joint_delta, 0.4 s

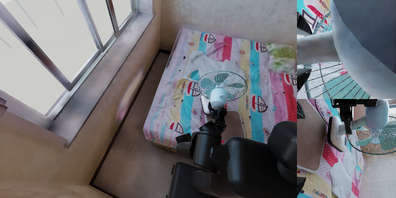R joints -4 -78 72 -108 -39 -41 -14, 314 -219 196, 75 61 -26, 63 -78 -1, 94. L joints -14 14 -52 -78 28 -15 55, 531 94 158, 96 20 -18, 22 -97 10, 63. Camera -152 385 1164, 47 20 -86, 32 -95 -4

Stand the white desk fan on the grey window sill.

R500500500500500500500499 L473495529511512511576460
